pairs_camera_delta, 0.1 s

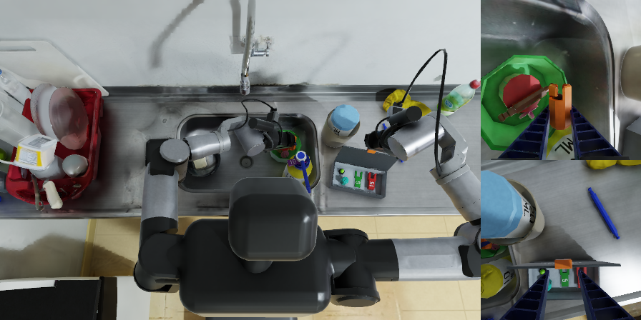R 434 -41 998, 8 -2 100, 98 20 -7, 41. L 199 -61 1214, 63 2 78, 77 -13 -62, 28. Camera 1218, 0 -33 -94

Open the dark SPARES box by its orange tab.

R: position x=+0 y=+0 z=+0 rotation rx=-0.1 ry=+0.0 rz=+0.1 grip=+1 | L: position x=-3 y=-1 z=+2 rotation rx=-10.5 ry=-0.6 rz=-13.2 grip=-28
